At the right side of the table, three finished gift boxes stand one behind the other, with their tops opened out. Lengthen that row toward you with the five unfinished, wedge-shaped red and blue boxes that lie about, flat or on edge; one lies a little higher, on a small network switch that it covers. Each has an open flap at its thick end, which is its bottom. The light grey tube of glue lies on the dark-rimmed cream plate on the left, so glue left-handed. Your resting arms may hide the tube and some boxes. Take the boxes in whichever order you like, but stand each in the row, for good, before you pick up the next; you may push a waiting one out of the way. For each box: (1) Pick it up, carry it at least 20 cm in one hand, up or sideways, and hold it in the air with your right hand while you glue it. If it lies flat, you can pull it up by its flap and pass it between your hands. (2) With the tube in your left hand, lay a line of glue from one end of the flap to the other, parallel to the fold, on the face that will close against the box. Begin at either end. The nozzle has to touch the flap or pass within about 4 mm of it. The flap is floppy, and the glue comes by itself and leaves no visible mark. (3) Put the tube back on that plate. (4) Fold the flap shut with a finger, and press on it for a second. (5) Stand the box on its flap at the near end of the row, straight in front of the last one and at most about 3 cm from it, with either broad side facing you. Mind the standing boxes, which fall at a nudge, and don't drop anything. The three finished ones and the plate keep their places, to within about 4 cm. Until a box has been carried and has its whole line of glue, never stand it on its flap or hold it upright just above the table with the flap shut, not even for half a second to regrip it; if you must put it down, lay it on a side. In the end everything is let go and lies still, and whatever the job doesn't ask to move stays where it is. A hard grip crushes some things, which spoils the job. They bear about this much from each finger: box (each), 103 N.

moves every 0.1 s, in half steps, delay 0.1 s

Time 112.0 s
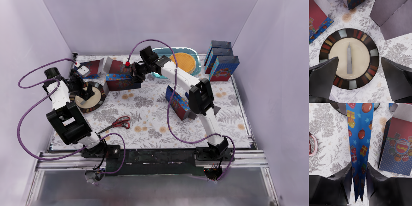C561 R468697397418557501494490599023 L414698385545562564578509438090

R500494500 L559436482509506492500
R499494498 L551444487506506491500
R500494500 L543450490507506493500
R500494500 L536452494507506496500
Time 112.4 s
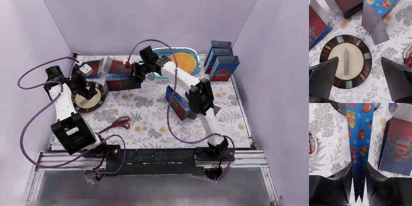C561 R468697397418557500493490599023 L420690382546560566577510437091

R500494500 L529454498508506498500
R500496500 L529456501508506498500
R500496500 L527458502508506498500
R500496500 L530460503509506499500
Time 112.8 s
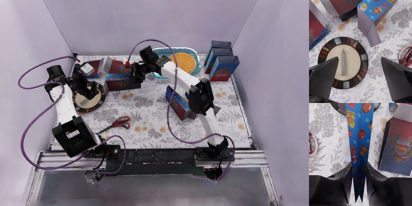C561 R468697397418557500493490599023 L423688381547559566577509437091

R500496500 L530460503509506499500
L529458505510506501500
L520464506510506501500
L513468506508504502500
